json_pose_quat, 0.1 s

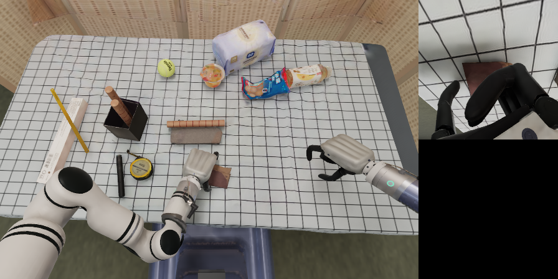R 302 -293 120, -22 46 -86, 90 43 0, 44, tips -9 87 125, -20 125 145, -22 77 84, -37 81 73, -51 82 59. L 303 4 17, -10 -40 -91, 98 -22 -1, 95, tips 0 66 143, 12 153 148, 16 79 82, 31 83 70, 47 86 60. Camera 142 7 739, 36 1 -93, 1 -100 -1
{"right": {"position": [0.302, -0.293, 0.120], "rotation": [0.221, -0.513, -0.817, -0.140], "gripper": 0.044, "thumb": [-0.009, 0.087, 0.125], "index": [-0.020, 0.125, 0.145], "middle": [-0.022, 0.077, 0.084], "ring": [-0.037, 0.081, 0.073], "little": [-0.051, 0.082, 0.059]}, "left": {"position": [0.303, 0.004, 0.017], "rotation": [0.126, 0.762, 0.613, -0.166], "gripper": 0.095, "thumb": [0.000, 0.066, 0.143], "index": [0.012, 0.153, 0.148], "middle": [0.016, 0.079, 0.082], "ring": [0.031, 0.083, 0.070], "little": [0.047, 0.086, 0.060]}}

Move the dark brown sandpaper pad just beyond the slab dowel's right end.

{"right": {"gripper": 0.050}, "left": {"position": [0.303, 0.004, 0.011], "rotation": [0.128, 0.761, 0.614, -0.167], "gripper": 0.101, "thumb": [0.000, 0.066, 0.142]}}
